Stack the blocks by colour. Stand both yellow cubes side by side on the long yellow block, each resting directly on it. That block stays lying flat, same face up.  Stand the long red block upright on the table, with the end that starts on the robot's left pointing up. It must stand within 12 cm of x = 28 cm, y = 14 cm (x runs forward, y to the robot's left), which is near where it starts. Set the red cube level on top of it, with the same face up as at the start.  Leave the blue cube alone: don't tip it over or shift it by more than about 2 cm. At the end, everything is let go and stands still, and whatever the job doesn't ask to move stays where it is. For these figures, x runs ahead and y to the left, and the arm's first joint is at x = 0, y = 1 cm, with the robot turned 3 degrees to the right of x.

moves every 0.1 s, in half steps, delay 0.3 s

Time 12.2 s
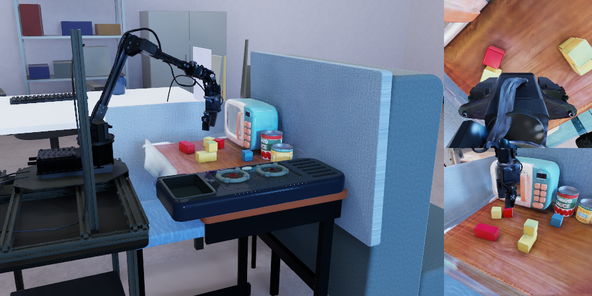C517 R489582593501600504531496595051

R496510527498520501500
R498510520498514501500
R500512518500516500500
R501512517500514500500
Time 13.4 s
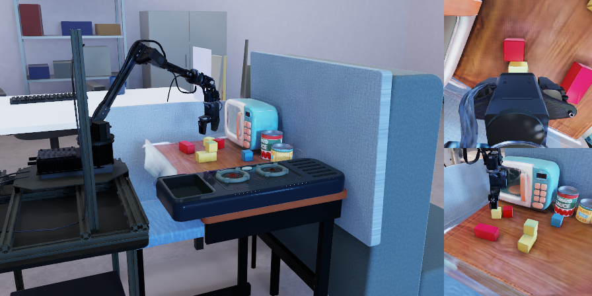C517 R488589605502600504561495579051

hold
hold
R500508500
R500518500500504500500
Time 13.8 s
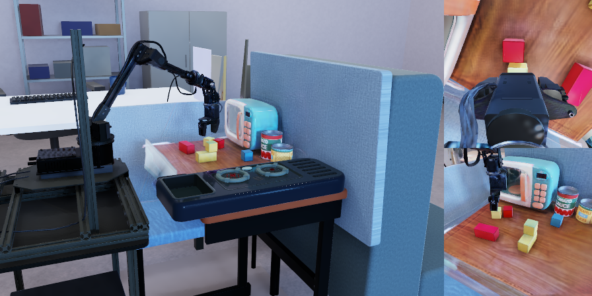C517 R488590605502600504561496579051

R498528501
R497534503
R496530501
R497526500
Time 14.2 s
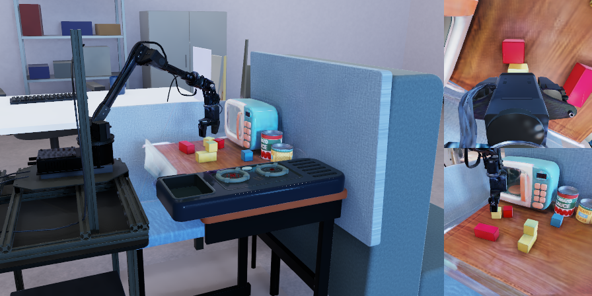C517 R488592605502600504563496578051

R500514500500500500460
R500506500500500500460
R500502500500500500462
R500502500500500500472
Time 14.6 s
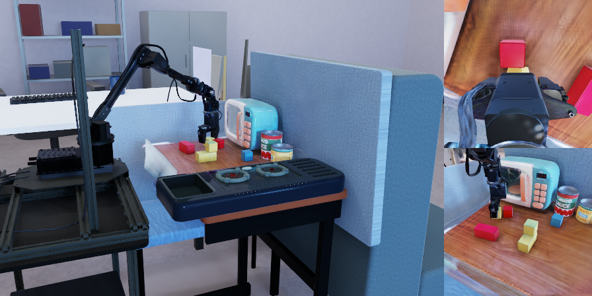C517 R488597605502600504563496578045

R500500500500500500473
R500500500500500500473
R501476502
R503450503502500499490
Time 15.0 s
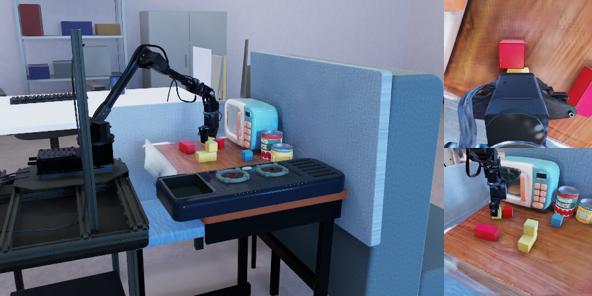C517 R488598605502600503563496578029

R502438493502490499490
R503438482500480500490
R503440469500470500490
R499452462500466500490
R499460452500468500490
R499464449502468499490
